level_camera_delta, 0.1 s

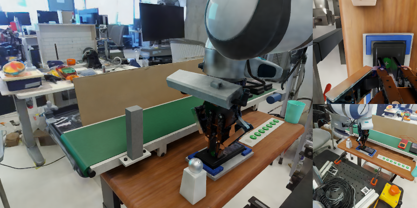R 134 257 381, 0 100 0, -61 0 79, 16. Camera 295, 1 37 93, 100 -2 0

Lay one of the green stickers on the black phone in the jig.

R496503504500500500489
